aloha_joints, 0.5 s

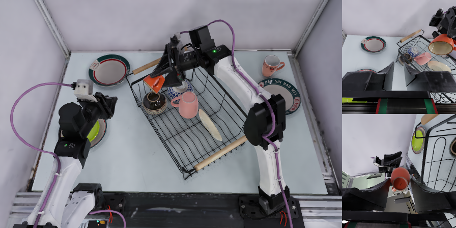R joints 29 124 121 -37 -61 52, 361 82 281, -10 95 -31, 6 -31 -95, 60. L joints -1 46 31 7 15 -12, 315 248 234, 95 -29 -13, -25 -93 26, 29. Camera -176 13 958, 51 3 -86, 2 -100 -2
[-0.023, 0.808, 0.534, 0.120, 0.270, -0.205, 0.34, 0.510, 2.166, 2.107, -0.646, -1.069, 0.908, 0.71]

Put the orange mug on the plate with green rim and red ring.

[-0.001, 1.066, 0.388, 1.149, 0.362, -0.951, 0.40, 0.536, 2.197, 2.092, -0.228, -1.029, 1.802, 0.23]
